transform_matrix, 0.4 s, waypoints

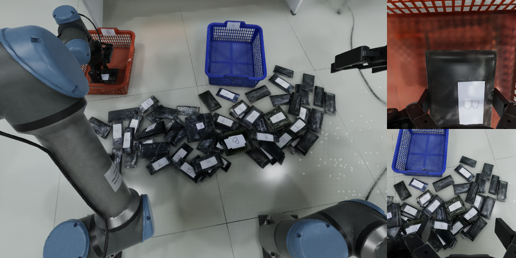R 377 -367 410, 46 -1 -89, -1 -100 1, 88. L 666 417 28, 0 0 -100, -100 1 0, 83. Camera 73 -1 753, 41 0 -91, 0 -100 0
right matrix: 0.888 -0.010 0.459 0.377 -0.005 -1.000 -0.012 -0.367 0.459 0.009 -0.888 0.410; gripper: 0.088
left matrix: -0.010 -1.000 -0.002 0.666 -1.000 0.010 -0.001 0.417 0.001 0.002 -1.000 0.028; gripper: 0.083

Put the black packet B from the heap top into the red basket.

left matrix: -0.012 -1.000 -0.003 0.666 -1.000 0.012 -0.001 0.417 0.001 0.003 -1.000 0.013; gripper: 0.088
